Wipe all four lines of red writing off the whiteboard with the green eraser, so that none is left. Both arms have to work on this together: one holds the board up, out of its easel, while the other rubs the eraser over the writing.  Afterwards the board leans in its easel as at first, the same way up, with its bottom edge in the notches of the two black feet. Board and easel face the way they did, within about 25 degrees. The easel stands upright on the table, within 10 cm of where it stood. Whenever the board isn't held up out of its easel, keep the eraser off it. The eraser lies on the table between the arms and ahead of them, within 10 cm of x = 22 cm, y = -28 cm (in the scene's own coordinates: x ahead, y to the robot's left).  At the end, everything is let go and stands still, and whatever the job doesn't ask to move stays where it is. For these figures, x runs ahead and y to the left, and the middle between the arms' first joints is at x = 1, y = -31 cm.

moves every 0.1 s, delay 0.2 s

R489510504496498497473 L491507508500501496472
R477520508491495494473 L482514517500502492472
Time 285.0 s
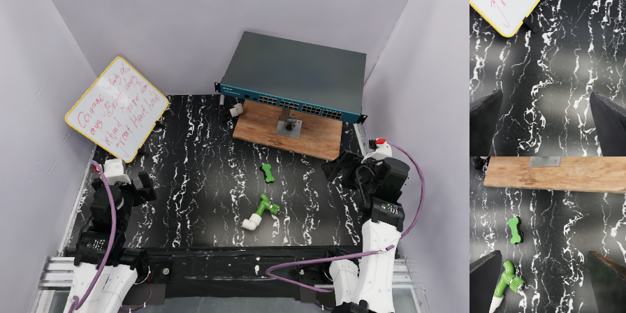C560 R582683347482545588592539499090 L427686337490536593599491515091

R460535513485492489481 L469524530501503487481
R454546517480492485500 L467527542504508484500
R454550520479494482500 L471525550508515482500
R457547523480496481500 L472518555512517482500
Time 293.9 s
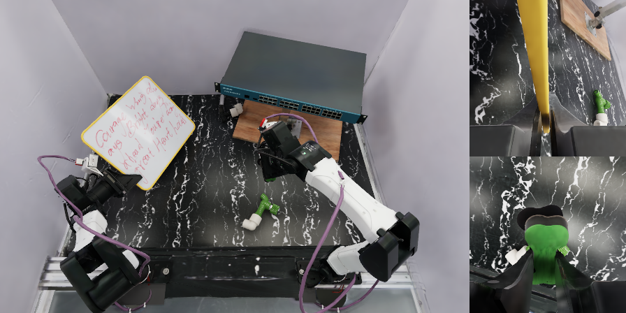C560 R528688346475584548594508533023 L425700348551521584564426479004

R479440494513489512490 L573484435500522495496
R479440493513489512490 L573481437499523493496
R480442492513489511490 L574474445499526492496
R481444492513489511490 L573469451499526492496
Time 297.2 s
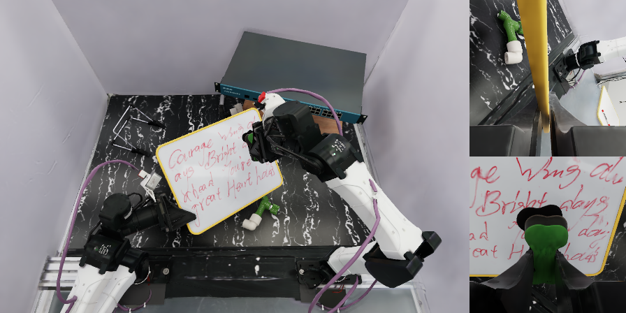C560 R516653345447560559581517556022 L475683311587521544542422454004

hold
hold
hold
hold
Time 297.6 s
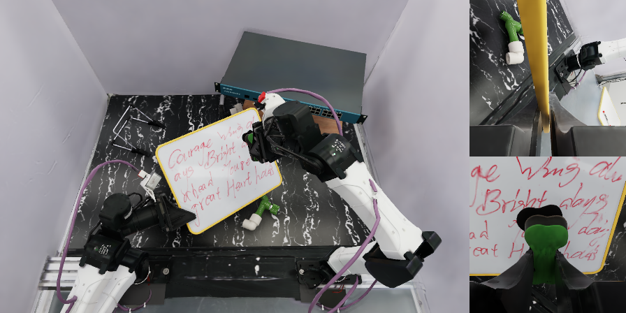C560 R516653345447560559581517556022 L475683311587521545543422454004

hold
hold
hold
hold
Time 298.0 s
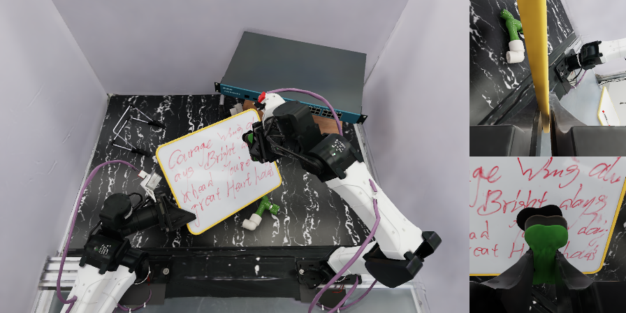C560 R516653345447560559581517556022 L475683311587522545543422455004

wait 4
R508519501
R516537502
R525556504
R528558509505500502490
R525555513508498505490
R522554515510497506490
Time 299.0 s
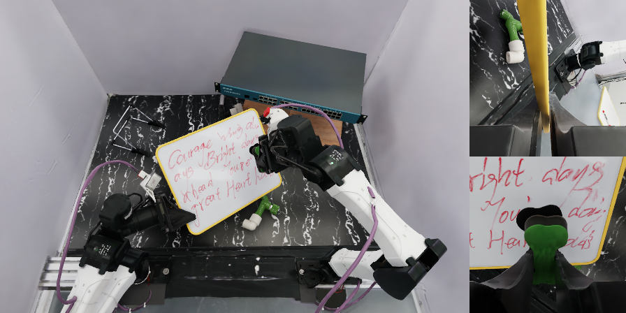C560 R523669343450566556583517553022 L475683311587522545543422455004

R509539520511496506490
R498528522511496505490
R483510520510495505490
R476505516509496504490
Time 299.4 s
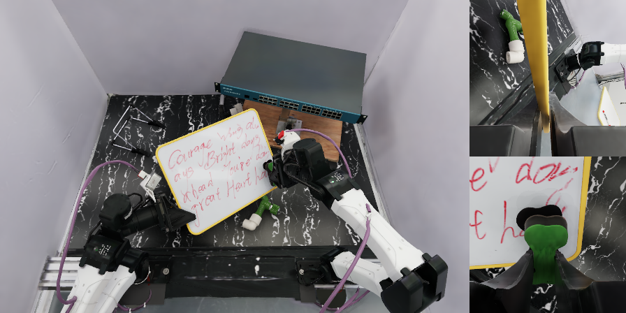C560 R533691343451566557584518551022 L475683311587522545543422455004

R461498499506497503490
R448496482504498501490
R442491471
R443488470501505501490
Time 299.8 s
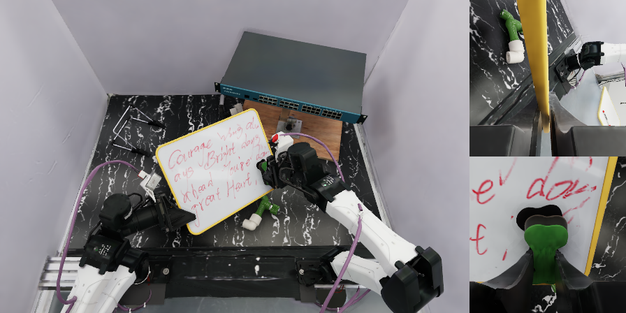C560 R526693344445560558580517558022 L475683311587522545543422455004

R446483474501508502490 L501498499
R446481474501510502490 L502497499
R448483472500510501490 L502497499
R449485471500510500490 L502497499
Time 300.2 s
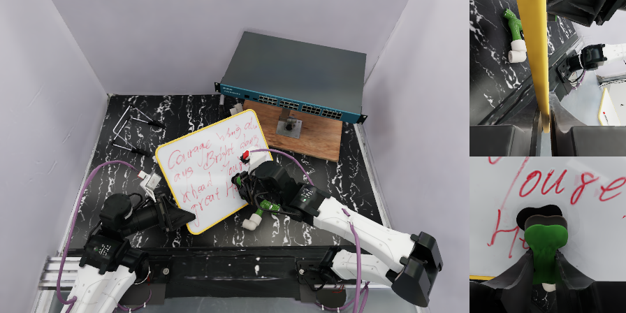C560 R507691330442559556576515563022 L475684311586523546544422456004

R450486472500511500490 L501497500
R450486473500511500490 L501497500
R456477496500510500490 L501498500
R462467520501509499490 L501499499
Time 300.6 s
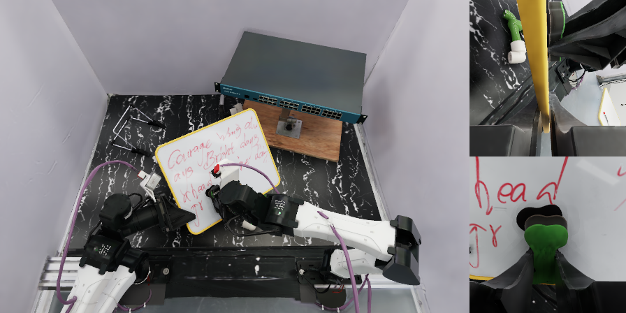C560 R488686318441559556576516563022 L475684311586522546544422456004

R471466533501509499490
R477470533501508498490
R507492533500505496490
R533510535500503495490
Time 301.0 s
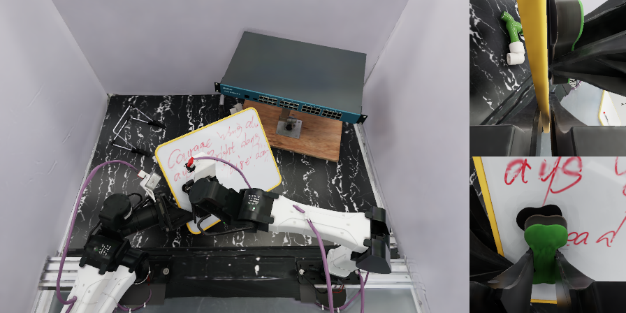C560 R474675320442557558578519560022 L475683311587521545543422454004

R555520541500503495490 L500502500
R564520545501502495490
R560516545502500497490
R553513542502498498490
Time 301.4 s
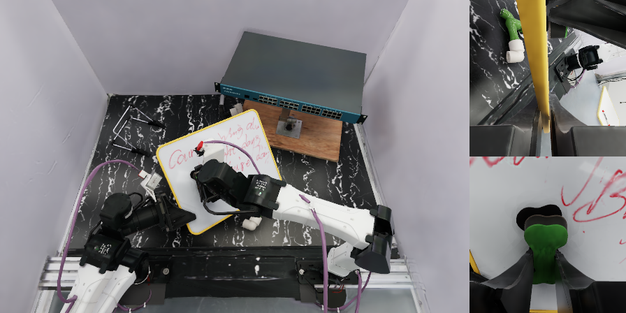C560 R483676330446559560581518556022 L475684311587522544543421455004

R550512539503496499490
R549512539503495500490
R549512539503495500490
R549511539503494500490
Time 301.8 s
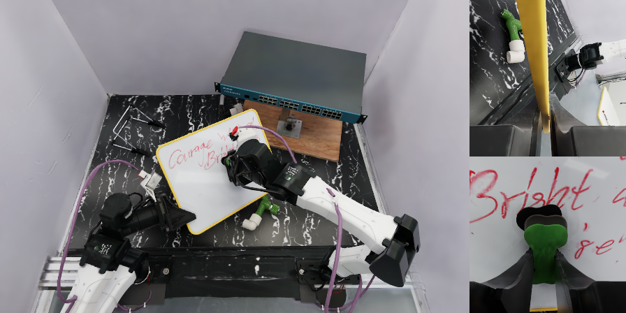C560 R503681343449560561583518552022 L475684311587522545543422455004

R540503542503494500490
R533497544504493500490
R503480541504493500490
R477468539503493500490
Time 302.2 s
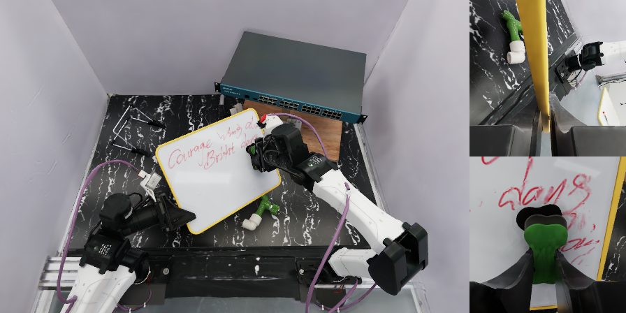C560 R522684356450561562584518550022 L475683311586522545543422455004

R452466514503494500490
R442474487501495500490
R441488464499497499490
R443491461497501499490
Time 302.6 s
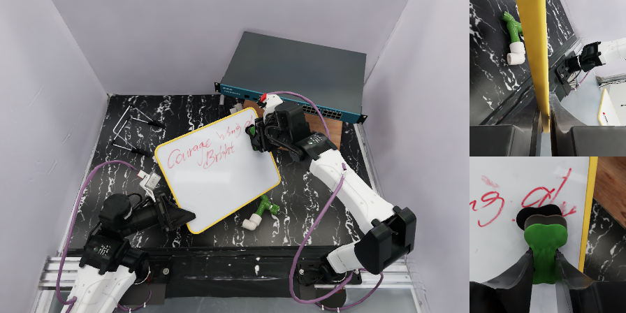C560 R517676366446557562582516555022 L475683311586521546543422455004

R447491465497505499490
R448490469498507499490
R449491470498508499490
R449492470498508498490
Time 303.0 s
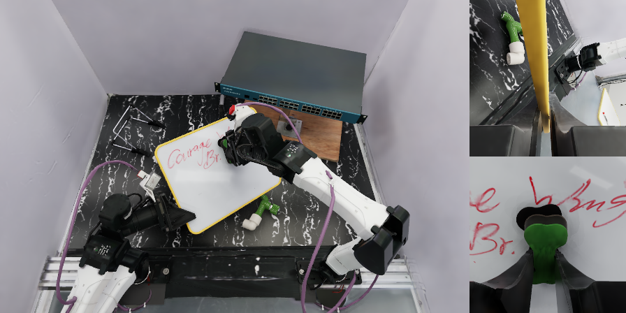C560 R497671351441557557577516562022 L475683311586521546543422455004

R449492470499508498490
R449492470499509498490
R451490476499508498490
R452486483499509498490
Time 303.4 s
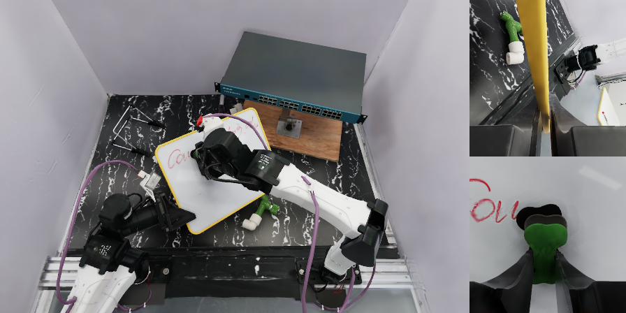C560 R478667339441557557576517562022 L475683311587521545543422455004

R474484511499508498490
R495485534499508497490
R529499546499507495490
R549508551499506495490
